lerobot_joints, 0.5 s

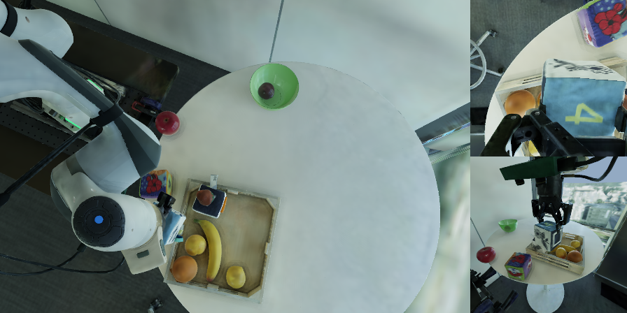R joints -18 -5 -8 -133 0 128 -24, 447 -225 201, 2 0 -100, 5 100 0, 72. Camera 610 -154 977, -8 19 -98, 92 40 0
{"j1.pos": -18.5, "j2.pos": -5.4, "j3.pos": -8.3, "j4.pos": -132.6, "j5.pos": 0.1, "j6.pos": 128.2, "j7.pos": -24.0, "grip.pos": 81}

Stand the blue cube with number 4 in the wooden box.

{"j1.pos": -14.3, "j2.pos": 4.3, "j3.pos": -4.4, "j4.pos": -119.0, "j5.pos": 0.5, "j6.pos": 123.4, "j7.pos": -21.6, "grip.pos": 35}
